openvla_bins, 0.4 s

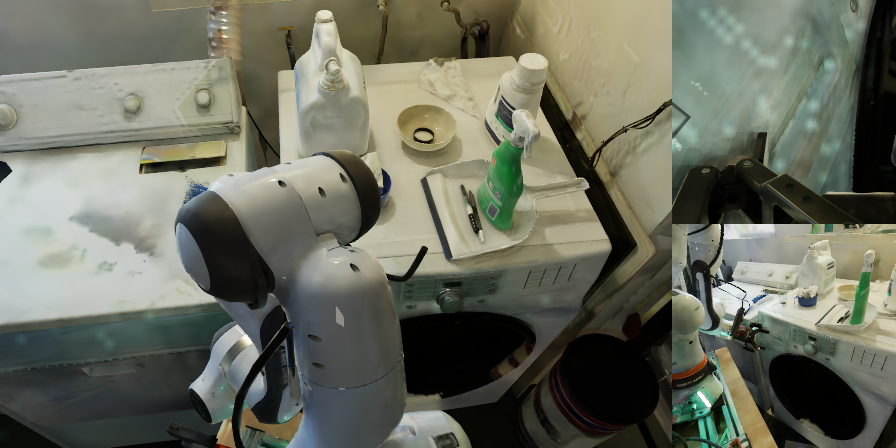R 4 214 1059, 67 -26 69, 46 88 -12, 88. Camera 979, -1 -61 -80

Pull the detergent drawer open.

129 146 120 126 128 128 255
